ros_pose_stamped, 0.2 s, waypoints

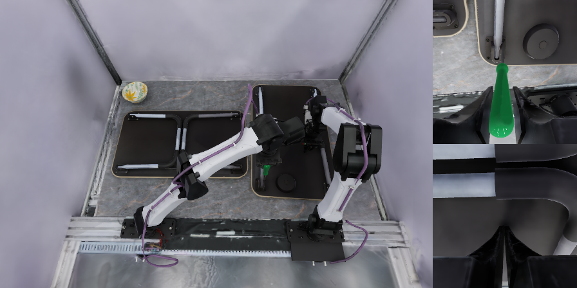R 338 -328 23, 8 1 -100, -7 -100 -1, 0. L 200 -124 176, 25 -10 -96, 0 -99 10, 22. Camera -134 17 944, 47 4 -88, 2 -100 -3
right_pose: {position: {x: 0.3385, y: -0.3279, z: 0.0231}, orientation: {x: -0.999, y: 0.035, z: -0.040, w: 0.004}}
right_gripper: {position: 0.0000}
left_pose: {position: {x: 0.1999, y: -0.1240, z: 0.1764}, orientation: {x: 0.991, y: 0.006, z: 0.127, w: 0.050}}
left_gripper: {position: 0.0218}

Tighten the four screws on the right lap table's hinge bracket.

right_pose: {position: {x: 0.3369, y: -0.3275, z: 0.0043}, orientation: {x: -0.999, y: 0.034, z: -0.034, w: 0.003}}
left_pose: {position: {x: 0.2015, y: -0.1267, z: 0.1682}, orientation: {x: 0.991, y: 0.005, z: 0.124, w: 0.045}}
left_gripper: {position: 0.0000}
